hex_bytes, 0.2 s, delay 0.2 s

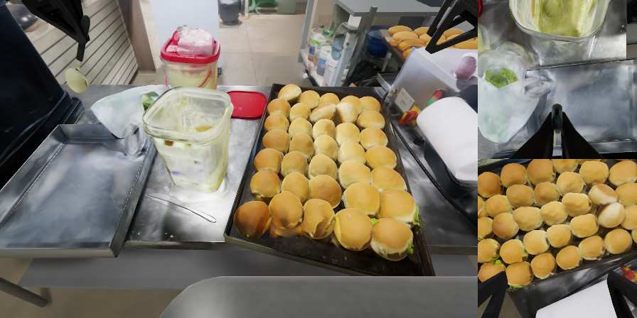R 356 152 458, -36 91 21, 50 0 86, 89. L -282 146 451, 29 96 2, -11 5 -99, 6. Base. Camera 500, 0 71 70, 100 0 0

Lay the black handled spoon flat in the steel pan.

8008008008008008000236EA84F8B67A572A8ACFFF800800800
